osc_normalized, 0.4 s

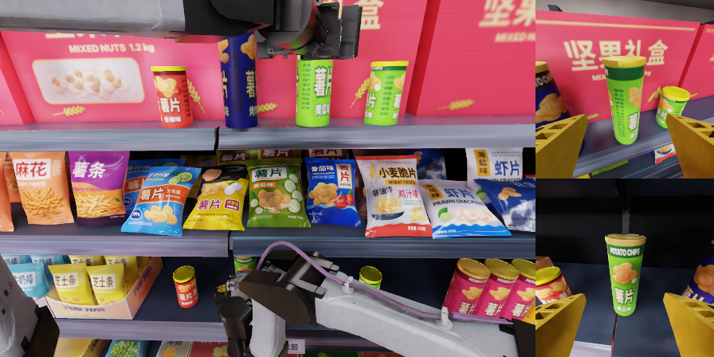R 394 96 -184, 99 9 -9, 9 -100 2, 93. L 328 -55 426, 97 -25 -4, -25 -97 -1, 93. Camera -132 -6 385, 91 5 -40, 4 -100 -2

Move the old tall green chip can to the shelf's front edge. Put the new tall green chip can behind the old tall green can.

[0.020, 0.002, -0.012, 0.004, -0.017, -0.003, -1.00, 0.000, 0.000, 0.000, 0.000, 0.000, 0.000, -1.00]
